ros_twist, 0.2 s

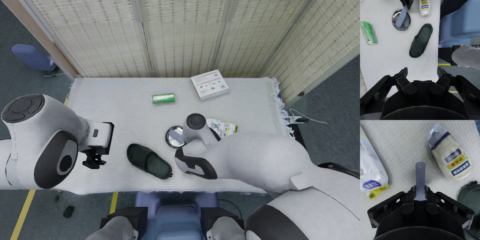R 416 -84 50, 0 0 -100, -82 57 0, 24. L 328 246 305, -3 -3 -100, -100 1 3, 85. Camera 207 -24 887, 39 -1 -92, 0 -100 1

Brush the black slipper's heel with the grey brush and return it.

right_twist: {linear: {x: 0.001, y: 0.002, z: -0.003}, angular: {x: 0.00, y: 0.00, z: 0.00}}
right_gripper: {position: 0.060}
left_twist: {linear: {x: 0.000, y: 0.000, z: 0.000}, angular: {x: 0.00, y: 0.00, z: 0.00}}
left_gripper: {position: 0.085}
